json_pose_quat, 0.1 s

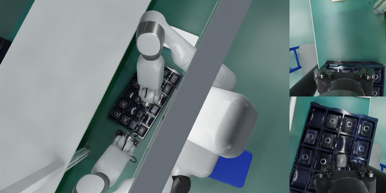R 214 -113 114, -2 -14 -99, -99 -14 4, 45. L 236 181 150, 0 -1 -100, 99 -12 1, 89. Camera 208 25 1480, 3 -6 -100, -90 -43 0
{"right": {"position": [0.214, -0.113, 0.114], "rotation": [0.061, 0.754, -0.653, 0.041], "gripper": 0.045}, "left": {"position": [0.236, 0.181, 0.150], "rotation": [0.004, 0.747, 0.665, -0.001], "gripper": 0.089}}

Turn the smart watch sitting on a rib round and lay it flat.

{"right": {"position": [0.214, -0.111, 0.109], "rotation": [0.059, 0.752, -0.655, 0.039], "gripper": 0.044}, "left": {"rotation": [0.004, 0.747, 0.664, 0.000]}}
